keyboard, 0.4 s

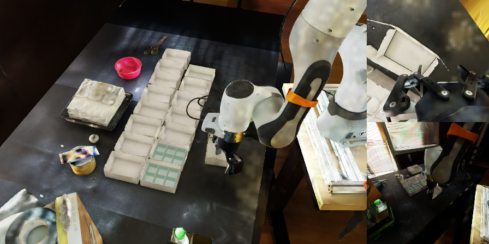R 143 876 567, 0 100 0, 42 0 -91, 85. Camera 916, 0 76 65, 100 0 0

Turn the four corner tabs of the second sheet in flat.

> a2 f5 w1 q3 x13
